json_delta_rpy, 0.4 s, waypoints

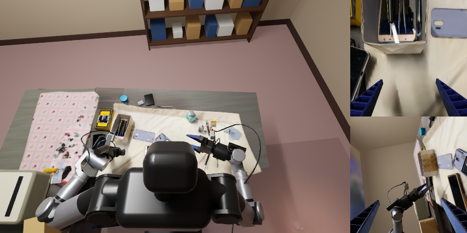R 301 -113 230, 46 88 -12, -17 -4 -98, 103. L 292 340 82, 48 -9 -87, -17 -99 0, 90. Camera -27 -39 1243, 43 0 -90, 0 -100 0

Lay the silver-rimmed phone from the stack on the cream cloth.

{"right": {"position": {"x": 0.2, "y": -0.1, "z": 0.1}, "rotation": {"roll": 0.0, "pitch": -0.1, "yaw": 0.0}}, "left": {"position": {"x": 21.6, "y": 138.7, "z": 5.4}, "rotation": {"roll": 1.2, "pitch": 5.3, "yaw": -18.8}, "grip": 0.87}}
